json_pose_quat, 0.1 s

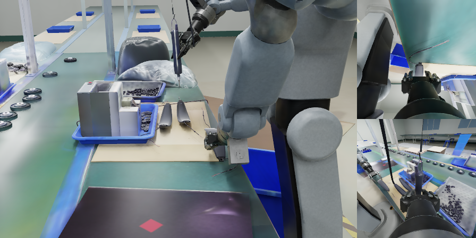R 329 -432 195, 56 53 -64, 65 -76 -5, 30. L 242 32 19, 2 -81 -59, 100 2 0, 53. Camera 431 1089 480, -7 -94 -33, -100 7 -1
{"right": {"position": [0.329, -0.432, 0.195], "rotation": [0.169, -0.853, -0.306, -0.387], "gripper": 0.030}, "left": {"position": [0.242, 0.032, 0.019], "rotation": [0.325, 0.622, 0.637, -0.318], "gripper": 0.053}}

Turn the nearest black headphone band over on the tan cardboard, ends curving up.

{"right": {"rotation": [0.168, -0.853, -0.306, -0.388], "gripper": 0.000}, "left": {"position": [0.243, 0.029, 0.017], "rotation": [0.325, 0.623, 0.637, -0.317], "gripper": 0.013}}
